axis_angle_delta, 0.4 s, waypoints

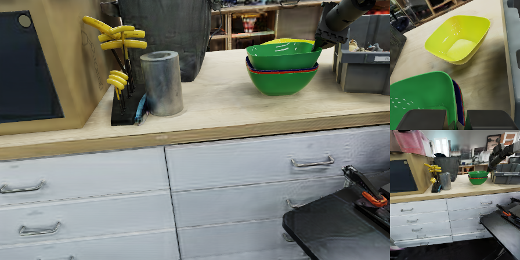R 404 -38 123, 81 -25 -54, -48 -81 -34, 1. Camera -184 577 316, 82 -32 -48, -40 -91 -7

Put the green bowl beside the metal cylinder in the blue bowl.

position: 0.4 -0.1 -0.3; rotation: 0.03 -0.99 -0.14 3.4; gripper: 0.0
